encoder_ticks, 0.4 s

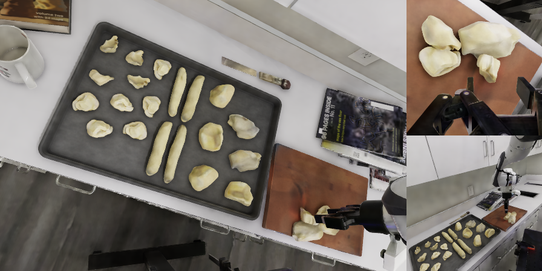R joints -21 20 -28 -127 21 131 -75, 344 -354 106, -4 22 -97, -16 96 23, 57. Camera 449 200 724, 19 -32 -93, -7 -95 32
1811,2277,1734,603,2293,3543,1200,57

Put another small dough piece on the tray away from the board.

1819,2348,1745,606,2326,3583,1223,56
